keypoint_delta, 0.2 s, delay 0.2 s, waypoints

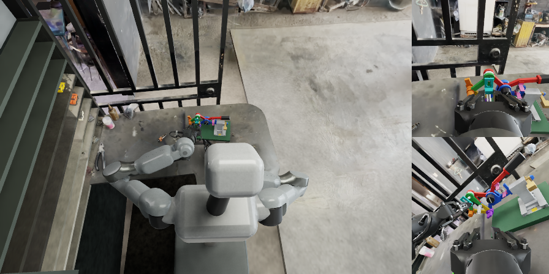R -4 1150 623, -41 34 85, 74 66 10, 26. L -57 1119 721, 15 50 85, 99 -9 -13, 20. Camera 1283, 0 87 49, 100 0 0

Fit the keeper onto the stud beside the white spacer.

R500499500497499500503505500 L503502503480502503519498498
